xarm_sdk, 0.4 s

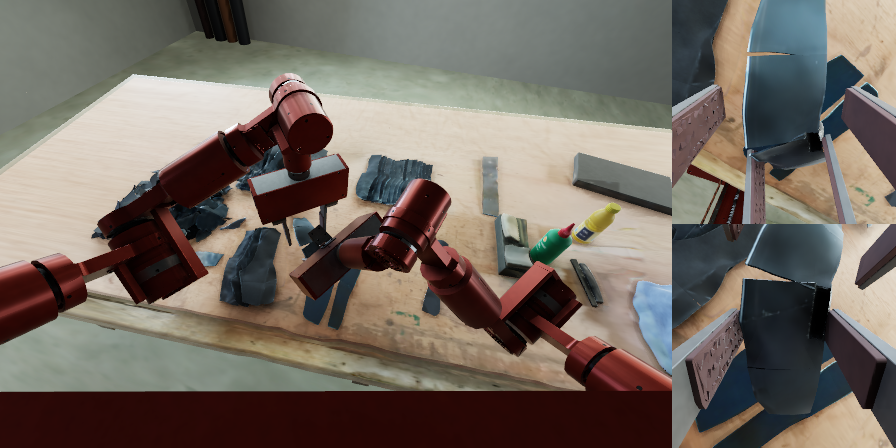R 442 33 111, 51 33 -79, 67 -74 13, 50. L 484 59 128, 4 1 -100, 41 -91 0, 70. Base. Head 0 52. Camera 113 -2 616, 63 0 -78, 0 -100 0
right.set_servo_cartesian([442.2, 33.3, 110.9, 170.7, -36.5, 47.7])
right.set_gripper_position(451)
left.set_servo_cartesian([483.9, 58.9, 128.5, 179.8, -2.2, 24.4])
left.set_gripper_position(631)
base.move(0.0, 0.0, 0.0)
head.move(0.0, 51.6)

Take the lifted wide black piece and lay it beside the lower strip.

right.set_servo_cartesian([449.0, -15.4, 104.8, 174.6, -31.0, 32.0])
right.set_gripper_position(352)
left.set_servo_cartesian([492.0, 71.7, 154.9, 179.7, -2.4, 23.6])
left.set_gripper_position(636)
base.move(0.0, 0.0, -0.1)
head.move(0.0, 51.5)
